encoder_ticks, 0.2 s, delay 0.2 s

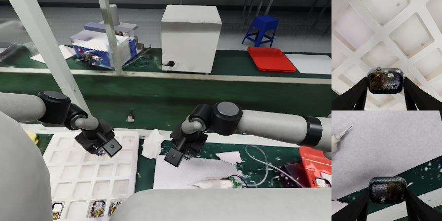R joints -38 44 -70 -128 -48 16 -87, 353 -13 74, -3 -1 -100, 55 84 -2, 45. L joints -70 71 -94 -105 -21 -8 -50, 367 281 73, -2 -1 -100, -78 63 1, 45. Torso joints 600. Base. Camera 63 60 580, 69 0 -72, -1 -100 0
1615,2543,1255,586,1507,2228,1063,45,1251,2861,982,853,1811,1955,1474,45,600,0,0,2048

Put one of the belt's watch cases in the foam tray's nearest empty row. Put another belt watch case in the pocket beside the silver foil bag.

1578,2422,1188,634,1493,2247,1046,32,1242,2910,965,888,1696,1792,1543,32,600,0,0,2048
